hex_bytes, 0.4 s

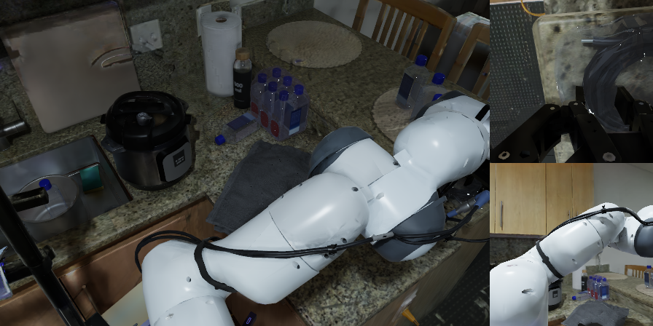R 601 789 704, 13 99 7, -49 0 87, 34. Camera 1093, 0 70 71, 100 0 0

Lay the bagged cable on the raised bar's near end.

7EA80274E7FB7EC8005AF
